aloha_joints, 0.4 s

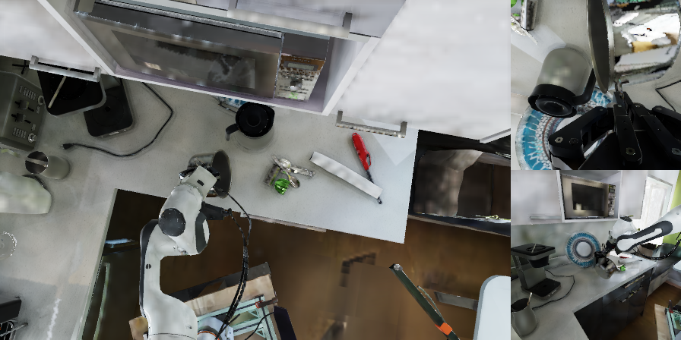R joints -31 -10 14 -128 -9 150 4, 591 -197 239, 47 -28 -84, 30 94 -14, 5. Camera 375 -294 1467, 13 -4 -99, -29 -96 0
[-0.549, -0.183, 0.243, -2.231, -0.155, 2.624, 0.067, 0.05]

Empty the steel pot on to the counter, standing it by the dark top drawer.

[-0.620, -0.157, 0.462, -2.171, -0.654, 2.521, 0.433, 0.00]
